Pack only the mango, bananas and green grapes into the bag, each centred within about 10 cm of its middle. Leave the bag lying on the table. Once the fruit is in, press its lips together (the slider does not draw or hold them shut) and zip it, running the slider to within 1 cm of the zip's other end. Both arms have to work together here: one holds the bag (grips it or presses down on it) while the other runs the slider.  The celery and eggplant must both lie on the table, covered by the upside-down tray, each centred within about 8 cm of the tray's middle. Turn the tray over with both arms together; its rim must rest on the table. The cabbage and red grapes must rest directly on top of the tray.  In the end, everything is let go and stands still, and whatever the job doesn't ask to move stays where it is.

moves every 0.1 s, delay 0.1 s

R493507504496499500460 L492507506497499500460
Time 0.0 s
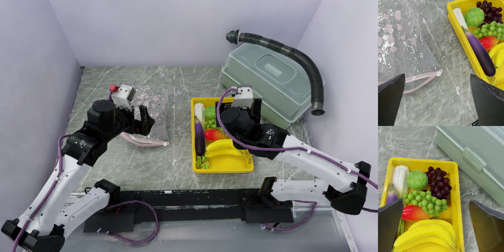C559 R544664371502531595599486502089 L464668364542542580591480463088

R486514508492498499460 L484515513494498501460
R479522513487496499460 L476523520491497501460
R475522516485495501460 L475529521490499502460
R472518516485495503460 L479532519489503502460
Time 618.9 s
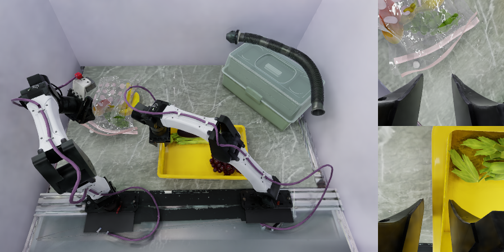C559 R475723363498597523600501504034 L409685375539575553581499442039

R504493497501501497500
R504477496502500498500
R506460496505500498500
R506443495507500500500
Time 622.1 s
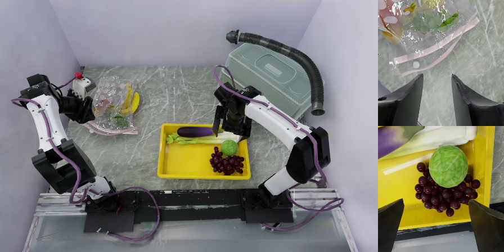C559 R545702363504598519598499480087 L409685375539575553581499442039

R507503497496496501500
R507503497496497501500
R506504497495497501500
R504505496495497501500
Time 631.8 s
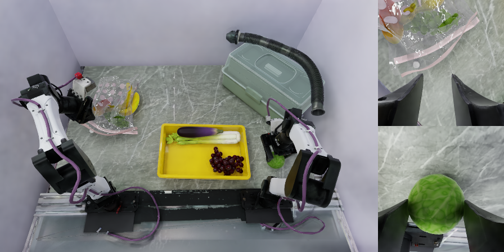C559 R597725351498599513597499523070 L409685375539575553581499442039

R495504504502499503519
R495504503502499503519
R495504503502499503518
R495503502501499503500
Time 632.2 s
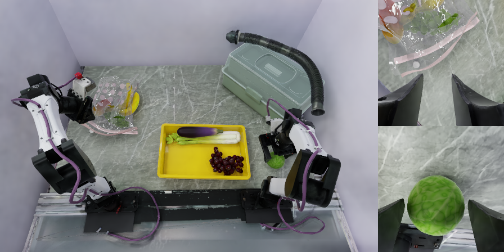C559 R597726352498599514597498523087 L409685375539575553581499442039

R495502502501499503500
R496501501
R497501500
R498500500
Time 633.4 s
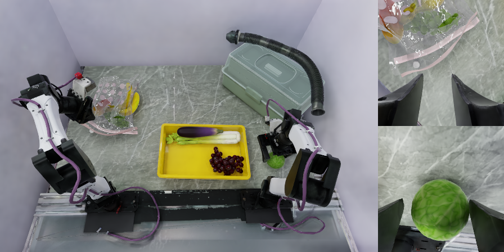C559 R595725351495599513597502524088 L409685375539575553581499442039

R494437502
R485445497500493499500
R476459490496486500500
R468477484494480499500
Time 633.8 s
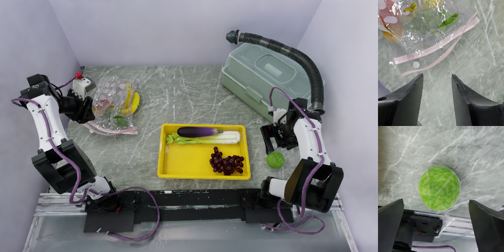C559 R593710355495598518595499530088 L409685375539575553581499442039

R466485483494478499500
R464487486496476498500
R464487489498475497500
R464488492499475496500
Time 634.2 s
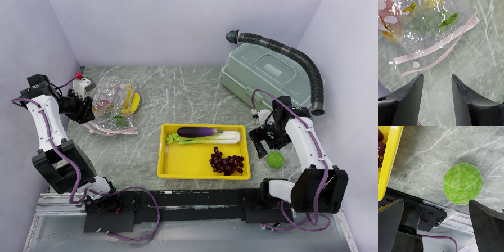C559 R581708350491599510584502554088 L409685375539575553581499442039

R465488493500476496500
R466488494500477496500
R466489495500478497500
R465490496500479497500
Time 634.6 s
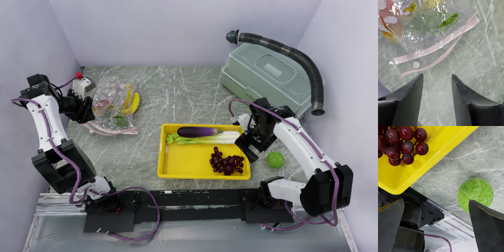C559 R570706347490599506566502575088 L409685375539575553581499442039

R464491496499479497500
R465490496500479496500
R468490497500481497500
R476491498501486497500
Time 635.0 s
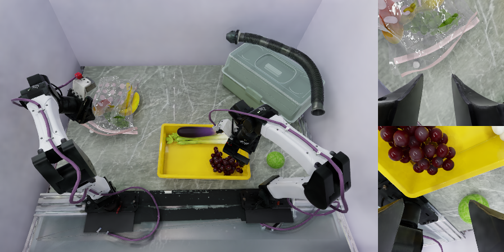C559 R556705345491600501541503591088 L409685375539575553581499442039

R481492499501489498500
R484492499501490498500
R485492500501490498500
R486492500501491498500
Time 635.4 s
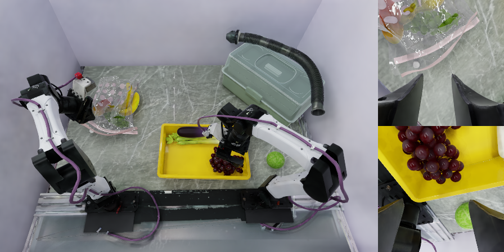C559 R551705344491600499530503595088 L409685375539575553581499442039

R489493501501492498500
R492493501502494498500
R493493501502494498500
R492493501502494499500
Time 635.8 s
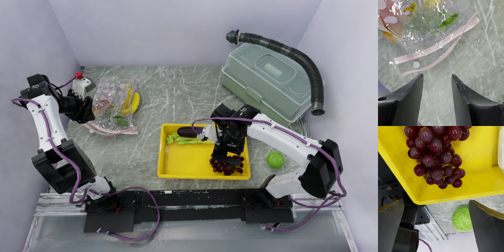C559 R547705343492600499524503597088 L409685375539575553581499442039

R491492502502493499500
R493493502502495499500
R495493502502496499500
R497493502502498499500
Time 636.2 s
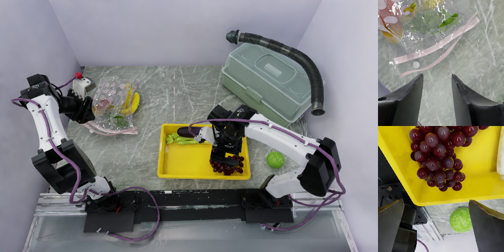C559 R546704343492600498519503598088 L409685375539575553581499442039

R498493503
R499493503
R499494503
R499495502
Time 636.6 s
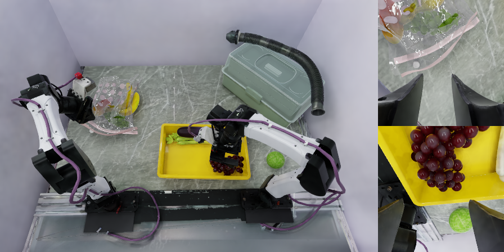C559 R545704343492600499518502598088 L409685375539575553581499442039

R500497501
hold
hold
hold
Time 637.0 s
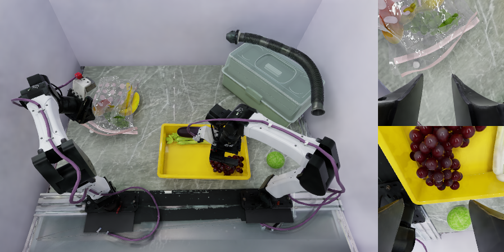C559 R545703343493600500518501598088 L409685375539575553581499442040

hold
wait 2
R501509500500495500500
R503517500500490500500
R506528499499484500500
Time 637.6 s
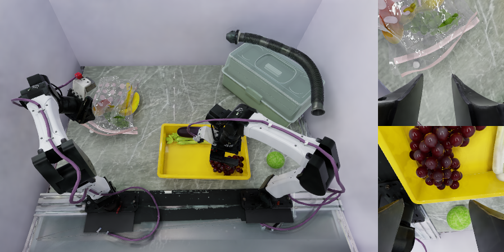C559 R545703344493600500515501599088 L409685375539575553581499442040

R508537498499480499500
R506540499500484500500
R502538501501489502500
R499528503502494503500
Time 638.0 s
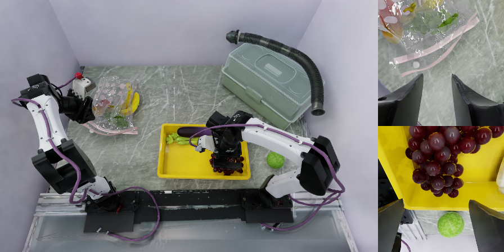C559 R548713343497600497500503600088 L409685375539575553581499442040

R498525503502497503500
R497524502501498503500
R500526500
R501523498
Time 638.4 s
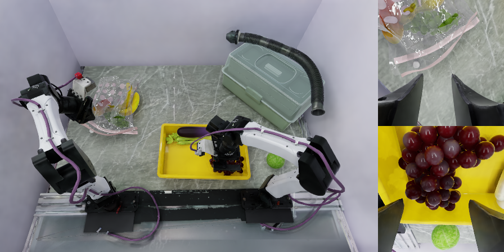C559 R547719344495600499497501600088 L409685375539575553581499442040

R501521499
R501518499
R502519498
R503519497
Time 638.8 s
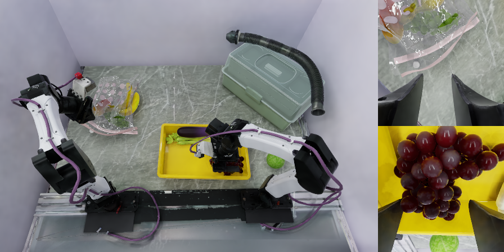C559 R547722344494600499496501600088 L409685375539575553581499442040

R503518496
R502519498
R502516498
R502512499
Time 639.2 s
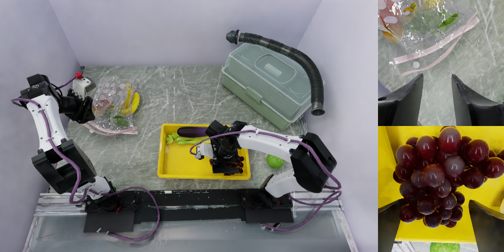C559 R547725343494600498496502600088 L409685375539575553581499442040

R502509498
R503509498
R503509498
R503509498500501500460
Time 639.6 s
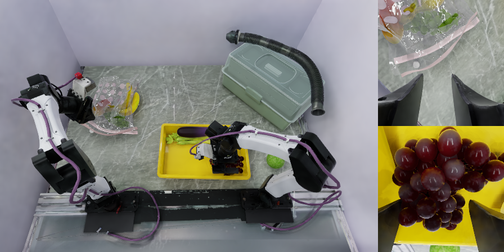C559 R547726344494600498496502600088 L409685375539575553581499442040

R503507498500501500460
R501504500500501500460
R502504500500501500460
R501503500500501500460
